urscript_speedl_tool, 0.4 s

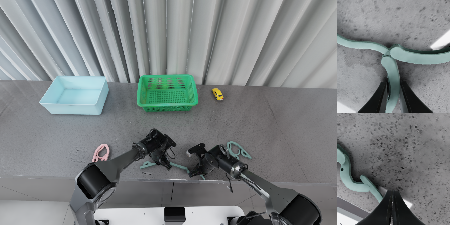R 167 770 271, -5 99 10, 88 0 47, 0. L -39 774 317, -3 100 -1, 70 1 -71, 14. Camera 788, 1 78 63, 100 -2 0

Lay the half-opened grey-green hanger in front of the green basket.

speedl(in_tool([0.005, 0.010, -0.019, -0.01, -0.03, 0.00]), a=5) # right
rq_move(255) # right
speedl(in_tool([-0.006, -0.003, -0.075, 0.02, 0.17, -0.04]), a=5) # left
rq_move(187) # left
